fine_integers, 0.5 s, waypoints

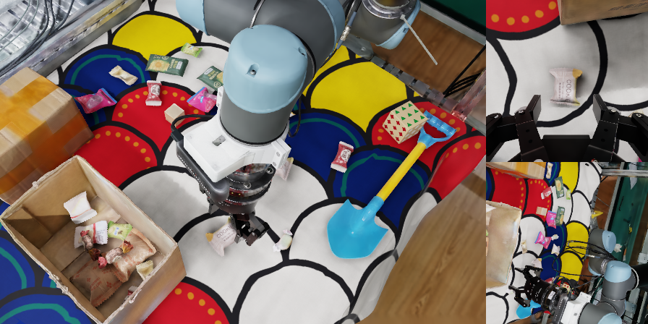R 581 169 78, 8 -5 -100, -19 -98 3, 64. Camera 784 327 744, -41 -28 -87, -62 79 4
58100,16863,7816,30837,-2879,1383,6447

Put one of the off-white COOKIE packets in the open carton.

58106,16912,1967,31287,-2853,-61,6500
